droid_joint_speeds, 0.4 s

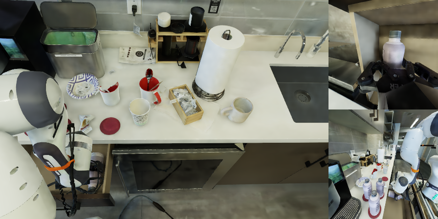R joints 24 32 -11 -147 -80 167 89, 331 70 52, 6 -31 -95, -6 95 -31, 64. Camera 13 -203 1047, 56 -3 -82, 2 -100 5

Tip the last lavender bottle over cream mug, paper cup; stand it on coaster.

[-0.14, -0.70, 0.18, -0.41, 0.66, -0.25, -0.72, 0.73]
